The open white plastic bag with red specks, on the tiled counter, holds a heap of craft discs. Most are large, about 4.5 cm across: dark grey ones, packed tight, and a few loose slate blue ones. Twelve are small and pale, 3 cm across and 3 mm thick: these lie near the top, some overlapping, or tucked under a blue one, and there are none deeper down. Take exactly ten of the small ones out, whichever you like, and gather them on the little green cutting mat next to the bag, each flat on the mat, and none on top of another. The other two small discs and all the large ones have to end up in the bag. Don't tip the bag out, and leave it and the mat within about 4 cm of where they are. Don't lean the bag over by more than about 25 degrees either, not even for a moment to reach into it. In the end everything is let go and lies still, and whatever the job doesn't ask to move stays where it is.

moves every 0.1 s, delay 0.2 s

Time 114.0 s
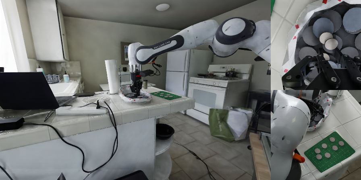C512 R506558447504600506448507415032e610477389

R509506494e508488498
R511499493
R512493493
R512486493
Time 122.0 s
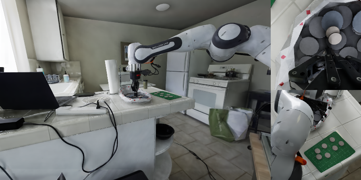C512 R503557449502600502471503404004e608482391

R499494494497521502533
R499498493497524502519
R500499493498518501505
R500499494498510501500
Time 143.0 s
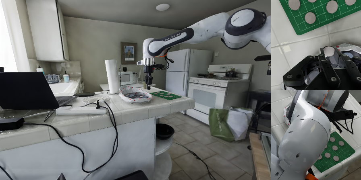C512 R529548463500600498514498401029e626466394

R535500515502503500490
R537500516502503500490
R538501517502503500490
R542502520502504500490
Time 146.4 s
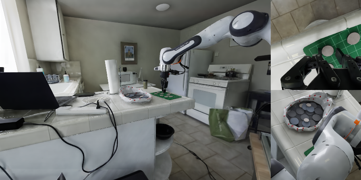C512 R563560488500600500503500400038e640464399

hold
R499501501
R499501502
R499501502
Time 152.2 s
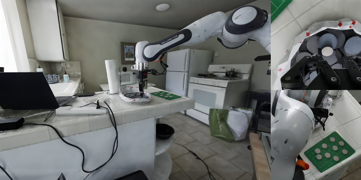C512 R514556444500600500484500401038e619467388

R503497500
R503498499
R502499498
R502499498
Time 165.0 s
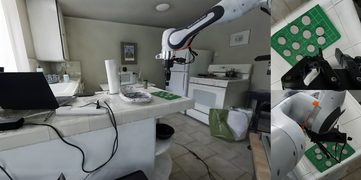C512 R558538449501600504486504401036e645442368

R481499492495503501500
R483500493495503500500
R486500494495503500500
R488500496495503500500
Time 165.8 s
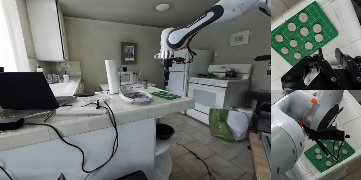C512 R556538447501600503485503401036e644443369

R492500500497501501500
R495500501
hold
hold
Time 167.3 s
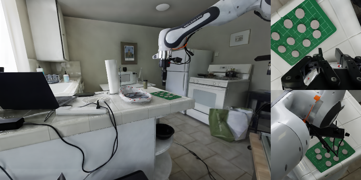C512 R553538447500600500483500401036e643444372

R503501498
R502501499
hold
hold
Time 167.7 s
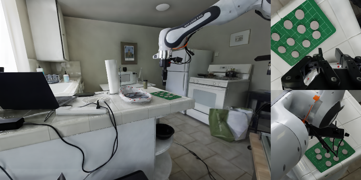C512 R553538447500600500483500401036e643444371

hold
hold
hold
hold
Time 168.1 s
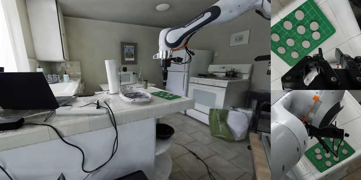C512 R554538446501600500483500401036e643444371

hold
hold
hold
hold
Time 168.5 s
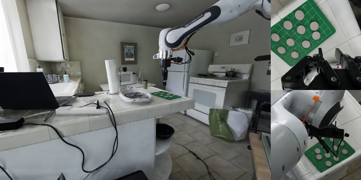C512 R554538446501600500483500401036e643444371

hold
hold
hold
hold
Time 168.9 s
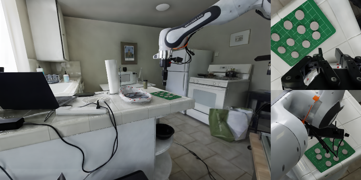C512 R554538447500600500483500401036e643444371

hold
hold
hold
hold
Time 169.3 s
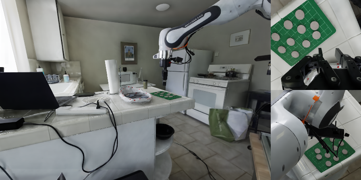C512 R553538447500600500483500401036e643444371

done
